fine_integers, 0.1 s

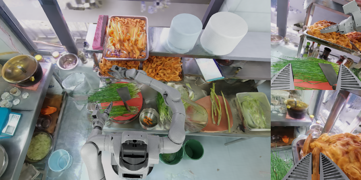R 667 241 394, 45 68 -57, 89 -36 27, 18. L 355 251 371, 93 -3 -38, 9 -95 30, 119. Camera -145 6 1602, 46 0 -89, 4 -100 2
66656,24075,39441,-20130,-15666,-12542,1778,35500,25097,37079,24270,3620,16266,11883

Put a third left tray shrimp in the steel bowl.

66737,24064,40024,-20133,-15569,-12583,1670,35500,25097,37079,24270,3620,16266,11883
